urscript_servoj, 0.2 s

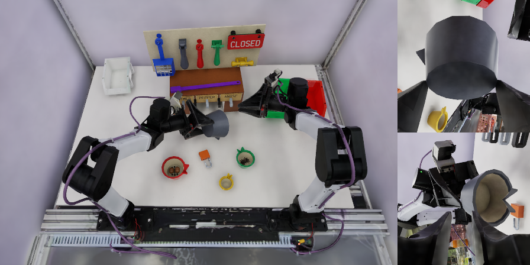R joints 2 98 54 20 -66 61, 364 -118 198, 32 94 -15, 7 -18 -98, 27. L joints -26 91 44 21 34 -60, 315 17 144, 42 -83 -37, -5 -42 91, 84. Camera -166 14 957, 49 3 -87, 1 -100 -3
servoj([0.0349, 1.7042, 0.9512, 0.3491, -1.1596, 1.0645]) # right
rq_move(173) # right
servoj([-0.4559, 1.5947, 0.7764, 0.3653, 0.5912, -1.0539]) # left
rq_move(0) # left

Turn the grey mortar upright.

servoj([0.0688, 1.7439, 0.9237, 0.5757, -1.1988, 1.2644]) # right
rq_move(176) # right
servoj([-0.4413, 1.6280, 0.7319, 0.6378, 0.6269, -1.1688]) # left
rq_move(52) # left
